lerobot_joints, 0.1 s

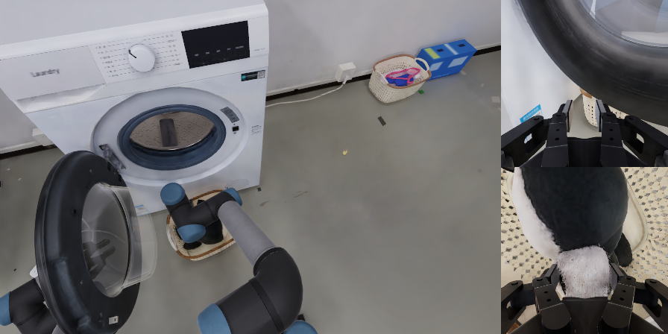R joints -165 -72 104 -122 -90 129, 508 27 115, 0 0 -100, -91 41 0, 59. L joints -162 -82 133 -174 -161 56, 440 290 267, 46 -85 -27, -88 -47 0, 28. Camera 78 -111 1196, 49 -14 -86, -28 -96 0
{"right_j1.pos": -164.9, "right_j2.pos": -71.9, "right_j3.pos": 104.3, "right_j4.pos": -122.5, "right_j5.pos": -90.1, "right_j6.pos": 129.4, "right_grip.pos": 69, "left_j1.pos": -162.1, "left_j2.pos": -81.7, "left_j3.pos": 133.4, "left_j4.pos": -173.7, "left_j5.pos": -161.4, "left_j6.pos": 56.4, "left_grip.pos": 33}

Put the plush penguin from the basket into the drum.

{"right_j1.pos": -164.9, "right_j2.pos": -71.8, "right_j3.pos": 104.2, "right_j4.pos": -122.4, "right_j5.pos": -90.1, "right_j6.pos": 129.3, "right_grip.pos": 20, "left_j1.pos": -162.1, "left_j2.pos": -81.7, "left_j3.pos": 133.4, "left_j4.pos": -173.7, "left_j5.pos": -161.4, "left_j6.pos": 56.4, "left_grip.pos": 33}
